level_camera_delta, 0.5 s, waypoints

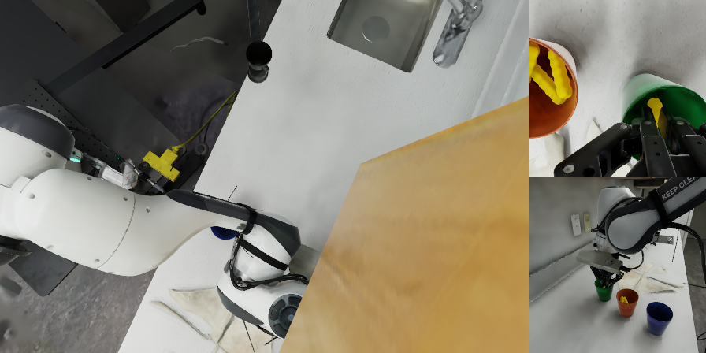R 73 901 -200, 10 99 -8, 90 -12 -41, 11. Camera 966, 0 100 7, 100 0 0

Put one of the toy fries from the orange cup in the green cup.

R506508501504499500490
